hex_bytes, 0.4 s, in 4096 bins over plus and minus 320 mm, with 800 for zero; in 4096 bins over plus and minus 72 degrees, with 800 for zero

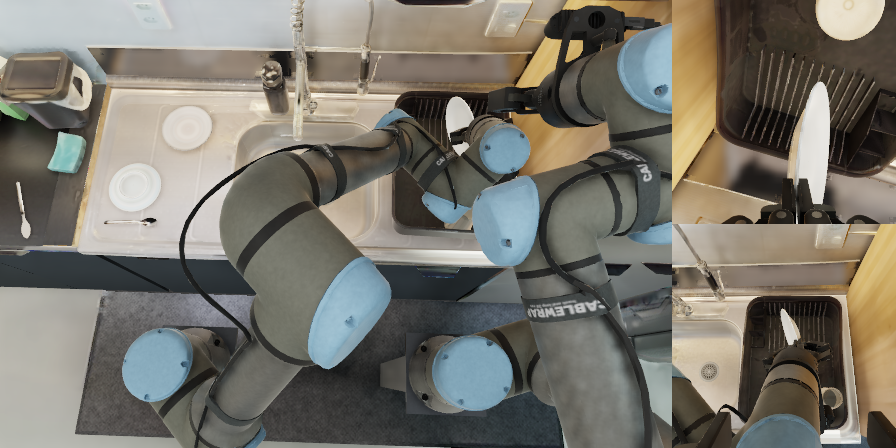R 284 606 385, 0 89 46, 100 1 -3, 88. L 303 909 521, 12 82 57, -96 23 -14, 4. Camera 1204, -1 95 31, 100 1 0

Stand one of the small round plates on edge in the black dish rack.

8008008008008008000008016649928F288E98CFFF
